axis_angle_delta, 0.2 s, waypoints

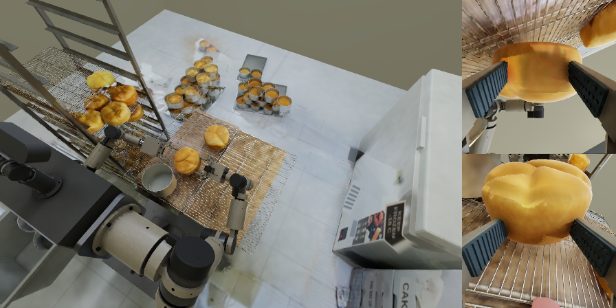R 413 -137 76, 7 93 -37, 91 10 41, 67. L 400 -12 77, 25 -90 -36, 91 9 41, 62. Camera 47 -521 1036, 45 24 -86, 48 -88 1

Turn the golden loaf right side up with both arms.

right position: 0.0 0.0 -0.5; rotation: -0.20 0.97 -0.09 5.2; gripper: 6.5
left position: 0.1 0.1 -0.5; rotation: 0.10 0.99 0.09 5.3; gripper: 6.0
